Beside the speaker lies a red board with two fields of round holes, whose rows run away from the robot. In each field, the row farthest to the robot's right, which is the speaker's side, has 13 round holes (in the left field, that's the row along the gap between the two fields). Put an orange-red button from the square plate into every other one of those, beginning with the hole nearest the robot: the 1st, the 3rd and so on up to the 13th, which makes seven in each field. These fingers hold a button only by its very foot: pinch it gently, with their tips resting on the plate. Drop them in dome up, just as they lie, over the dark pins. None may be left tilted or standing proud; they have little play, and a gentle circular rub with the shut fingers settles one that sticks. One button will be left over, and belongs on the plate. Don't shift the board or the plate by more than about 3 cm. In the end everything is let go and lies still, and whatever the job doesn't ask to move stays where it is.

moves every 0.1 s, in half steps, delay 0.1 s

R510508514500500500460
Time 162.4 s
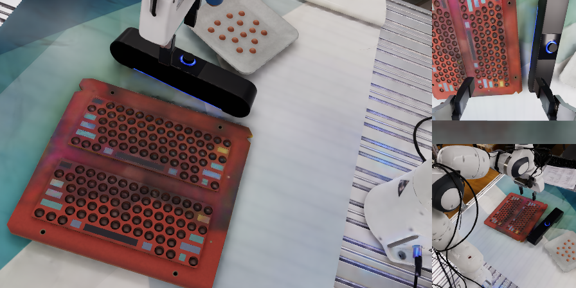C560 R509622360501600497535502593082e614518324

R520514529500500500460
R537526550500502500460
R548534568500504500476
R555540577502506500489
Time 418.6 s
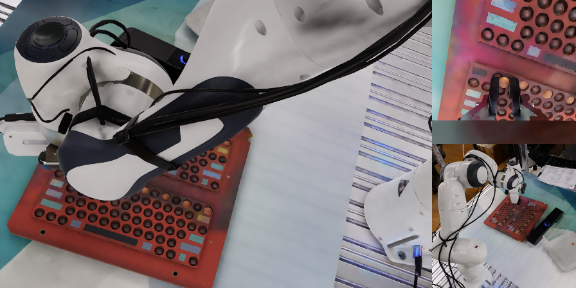C560 R475677329502600500600498509014e566543314

R483498505
R483498505
R485496506
R489494506
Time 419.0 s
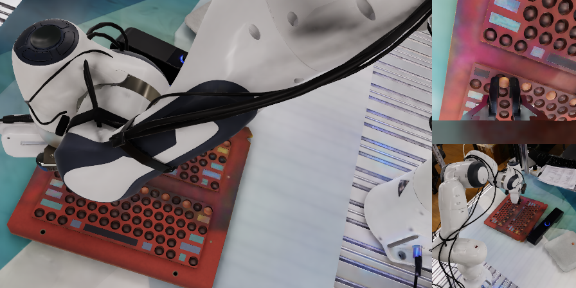C560 R473678329502600500600498509014e565544314

R491490507
R493490507
R493490505
R495492505
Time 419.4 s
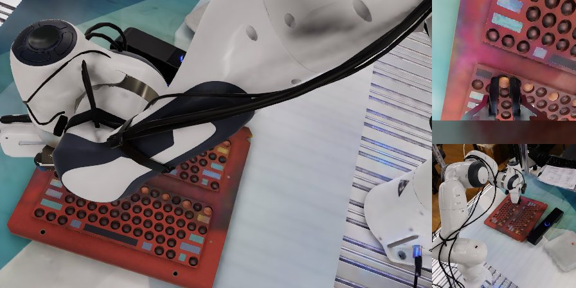C560 R473677329501600500600499509014e565545314

R497494504
R499496504
R502496502
R504498503
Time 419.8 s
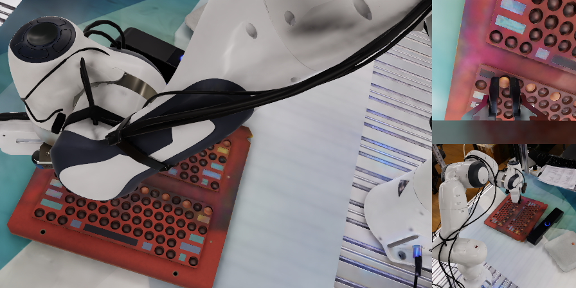C560 R472677330500600500600500509014e565545314

R504498503
R504498503
R504498501
R504498499
R504498499
R504498499
R504498499
R504498499
R504498499
R504498499
R504498499
R504498499
R504498501
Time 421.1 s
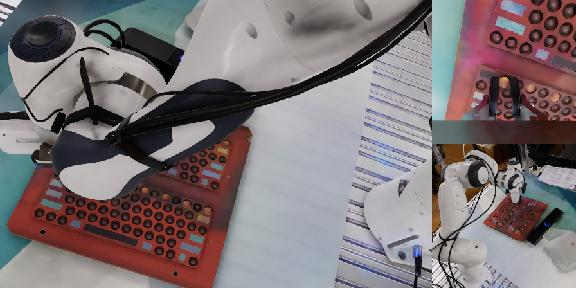C560 R472677330501600500600499509014e565545314

R504498501
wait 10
R498502500
hold
hold
hold
hold
hold
R496502499
R496502501
R496502501
R496502501
R496502501
R496502501
R496502501
R496502501
R496502501
R496502501
R496502499
hold
hold
hold
hold
hold
hold
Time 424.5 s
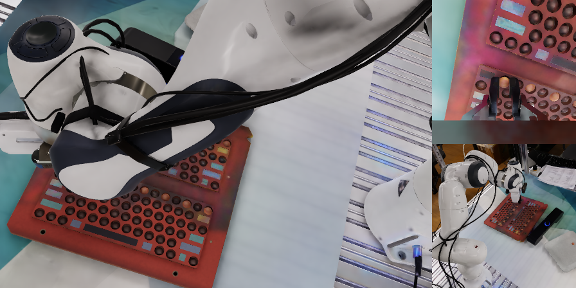C560 R472677330501600500600499509014e565545314

hold
hold
R502496500500500500514
R502496498500500500510
R502470500
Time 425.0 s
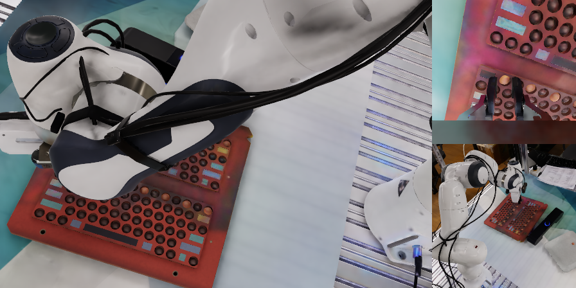C560 R472677330501600500600499509025e565544314

R502446500
R502448500
R506456503
R509472505
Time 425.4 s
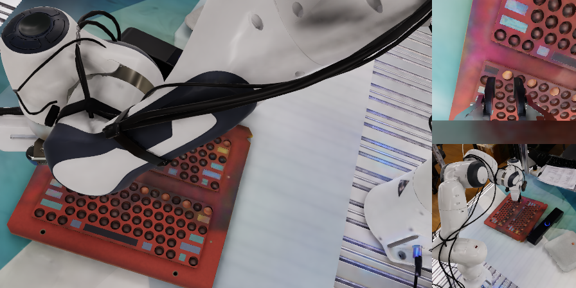C560 R471672329500600499600500510024e566543314

R511484506
R513490506
R511492506
R512492502
